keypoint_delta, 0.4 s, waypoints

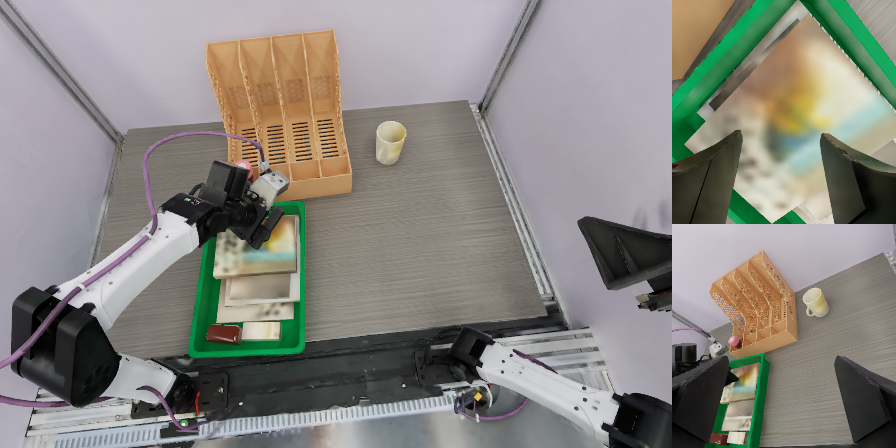R 306 347 168, -16 5 99, 85 52 11, 89. L -193 709 363, 29 84 46, 75 9 -65, 61. Camera 826, -2 89 46, 100 2 0

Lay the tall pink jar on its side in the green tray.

R500500500500500500500500500 L482478575480448611435451540
